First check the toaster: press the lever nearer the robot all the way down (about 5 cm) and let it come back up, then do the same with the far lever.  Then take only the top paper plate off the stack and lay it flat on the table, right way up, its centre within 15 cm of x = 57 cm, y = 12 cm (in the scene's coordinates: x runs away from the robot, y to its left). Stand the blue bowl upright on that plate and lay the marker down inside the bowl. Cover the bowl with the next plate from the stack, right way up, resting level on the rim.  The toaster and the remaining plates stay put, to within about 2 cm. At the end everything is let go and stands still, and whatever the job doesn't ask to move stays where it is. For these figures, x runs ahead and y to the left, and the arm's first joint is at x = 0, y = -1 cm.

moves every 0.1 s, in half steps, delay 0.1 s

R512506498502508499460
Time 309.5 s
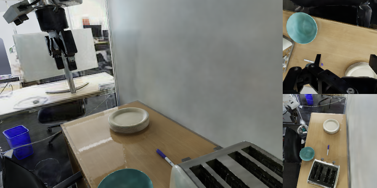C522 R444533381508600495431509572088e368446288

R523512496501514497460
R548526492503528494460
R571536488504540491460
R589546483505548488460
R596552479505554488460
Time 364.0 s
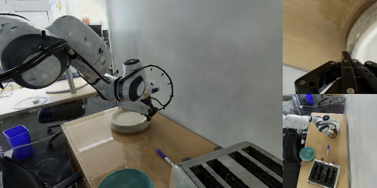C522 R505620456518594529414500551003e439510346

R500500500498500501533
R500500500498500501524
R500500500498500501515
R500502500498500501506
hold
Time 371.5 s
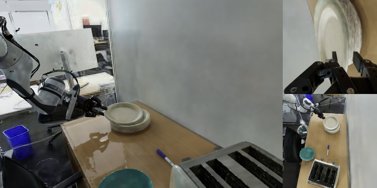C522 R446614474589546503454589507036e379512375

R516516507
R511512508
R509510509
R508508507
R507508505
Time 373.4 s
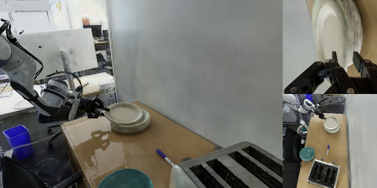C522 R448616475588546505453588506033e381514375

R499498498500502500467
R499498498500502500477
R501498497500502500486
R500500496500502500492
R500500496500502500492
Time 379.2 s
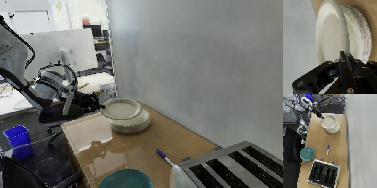C522 R446605463588547501453588505008e379498370

R487480390
R487480393
R488480392499500503492
R488482383
R488484404
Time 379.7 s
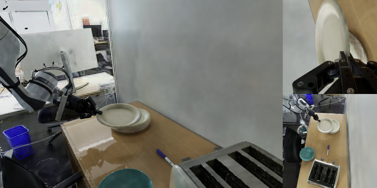C522 R445604446588547496454588505008e378488366

R487484402499498503492
R488484399499500503492
R487484390499500503492
R488484408
R489484406500498504492
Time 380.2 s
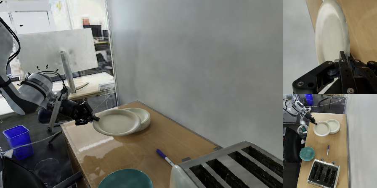C522 R445605432588546493454589504008e377481362

R487488402
R487490393500498504492
R487490414
R487516432
R488540449503496505492
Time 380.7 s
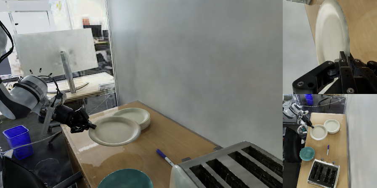C522 R444606417588547490453588503008e377476358

R490544462
R493556474
R497560486
R498560492
R500556500
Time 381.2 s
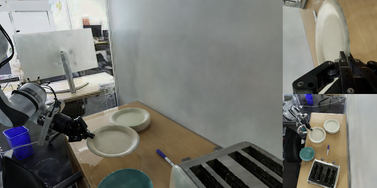C522 R443615411587548490452588503008e377478360

R498548505
R499540507
R498528508
R498524508
R498522508
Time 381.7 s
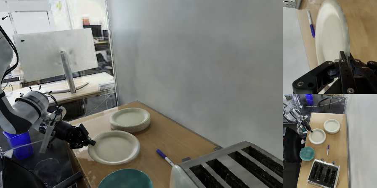C522 R443622411587548490452588503008e377483364

R497522506
R497524504
R497526504
R497520504
R496514505
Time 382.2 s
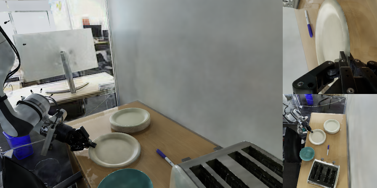C522 R444625411587548490452588503008e377486365

R496510505
R496508505
R495508503
R495508503
R496508502
R496508500
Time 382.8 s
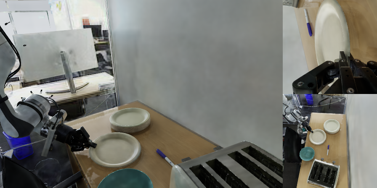C522 R444625412588547491453588503008e377486365

R496506497
R495506496
R495504496
R495504496
R495502496
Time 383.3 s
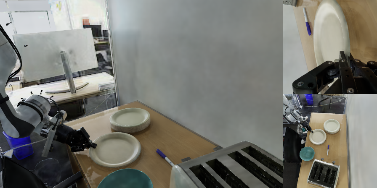C522 R443626412587548492452588504008e378486365

R495502496
R495502496
R497502495
R498500496
hold
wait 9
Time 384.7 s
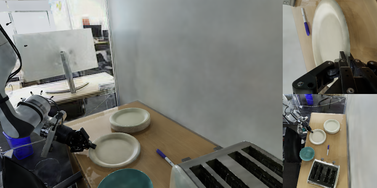C522 R443626412587549492451587504008e378486365

R500498500499502498527
R500498500499502498527
R500498500499502498526
R503494501498502496517
R483492502498502496508
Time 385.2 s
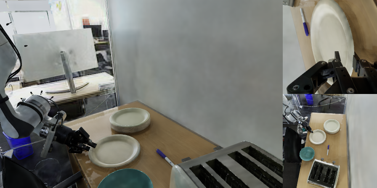C522 R442627412586550492450587504034e378486365

R463490504
R448476508
R440458511499498494500
R456416504498498496500
R474380494
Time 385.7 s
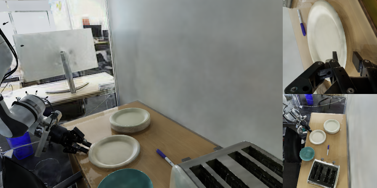C522 R434625413586551492449586506034e377483363

R502384462498504508500
R523398435501506518500
R532424418500508525500
R539450405502508533500
R542466402503508535500
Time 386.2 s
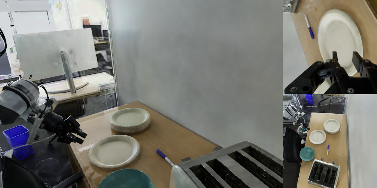C522 R435611407581558490443582510034e379470353

R538472408503506535500
R538474411505504534500
R537472413505502534500
R535472419506500531500
R537472418506500531500
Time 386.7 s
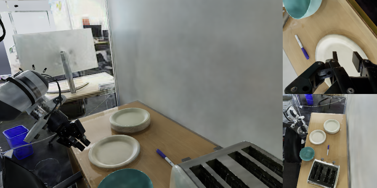C522 R443609390565575487427566518034e388459339

R538472415507502533500
R536474421506502531500
R539474417506502531500
R538474415507504533500
R533476420506504531500
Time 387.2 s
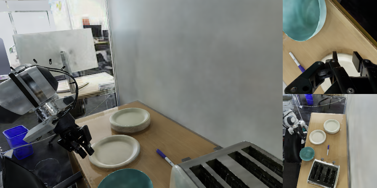C522 R449606375548587488416549525034e395453326

R534476424507504530500
R530478433506502527500
R525482443505500522500
R521484452503500519500
R515486462502498515500
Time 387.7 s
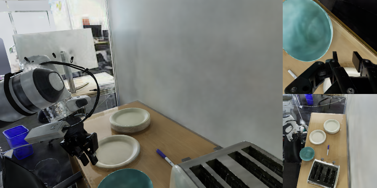C522 R455604362530595490411532532034e398450315

R512488468502498512500
R512490475501496511500
R511492478503496510500
R511492478502496508500
R511492478502498508500
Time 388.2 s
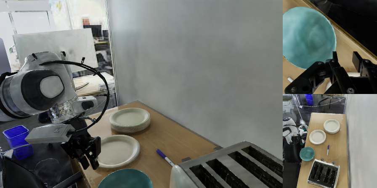C522 R457603357522597491409524534034e398449311

R512492477502498508500
R510492485501496506500
R509494491
R504494495
R504496498
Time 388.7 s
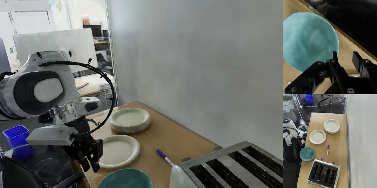C522 R458602354519598492409521535034e398449310

R504496498
R504496498
R504496498
R504496498
R503498496
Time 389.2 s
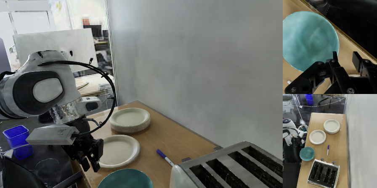C522 R458602355519598492408520533034e397449309

hold
hold
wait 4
R503518501
R507536501
R512560500
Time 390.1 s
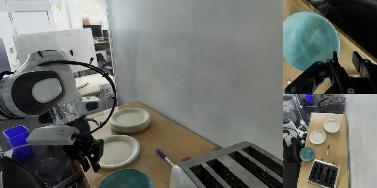C522 R459602354519598492408520533034e398449310

R516576500
R518570499
R522568502
R523562505
R524556507
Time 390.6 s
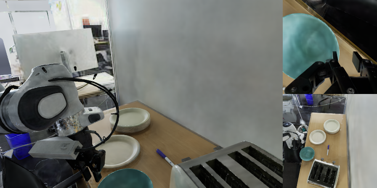C522 R459611353518598493407519532034e404453317

R520550507
R518544508
R516540509
R515538510
R514536508
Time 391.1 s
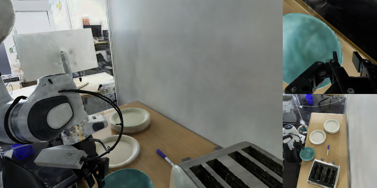C522 R461616352518598493407519533034e408456323

R512536509
R511534508
R511530508
R509524509
R509520509
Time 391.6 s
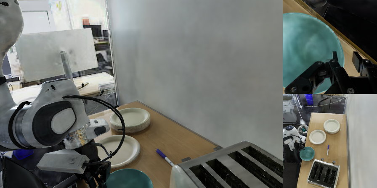C522 R462619352518598493407519533034e410459327

R508516510
R508514510
R508514510
R507514508
R505512504
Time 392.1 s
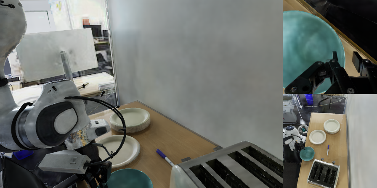C522 R462620353519598493408520532034e410460328

R502508504
hold
hold
R499496498
R499496498
